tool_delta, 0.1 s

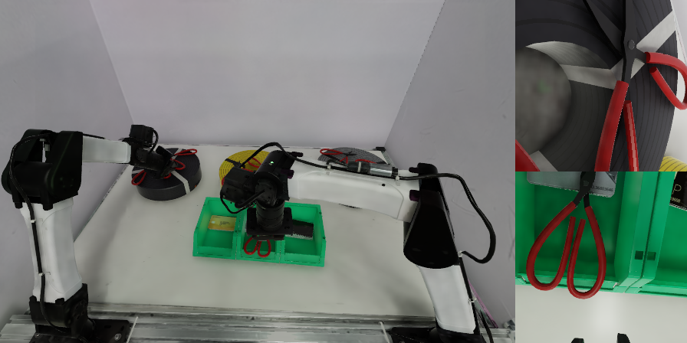R 33 527 365, 3 98 20, 100 -3 0, 17. L -308 587 709, 28 72 63, 52 -67 53, 8. Camera 662, 1 65 76, 100 -1 0

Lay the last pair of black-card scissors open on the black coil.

R501500498501501500499 L502502499499501500492
